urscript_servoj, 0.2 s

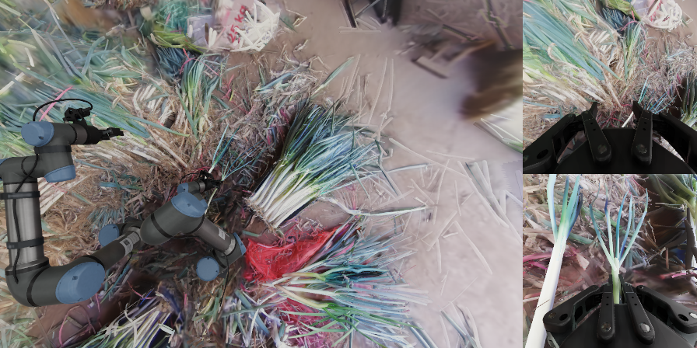R joints -35 -123 -135 -18 54 60, 461 -108 105, 44 -40 -80, -16 -91 37, 13. L joints -67 -71 -97 -80 84 -10, 464 287 624, 38 4 -93, 49 -86 16, 68. Camera 309 -455 1489, 20 7 -98, 29 -96 -1
servoj([-0.6095, -2.1421, -2.3512, -0.3177, 0.9408, 1.0480]) # right
rq_move(217) # right
servoj([-1.1706, -1.2432, -1.7015, -1.3949, 1.4665, -0.1796]) # left
rq_move(58) # left

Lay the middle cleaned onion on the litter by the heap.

servoj([-0.5921, -2.1907, -2.3398, -0.2961, 0.9444, 1.0693]) # right
rq_move(219) # right
rq_move(57) # left
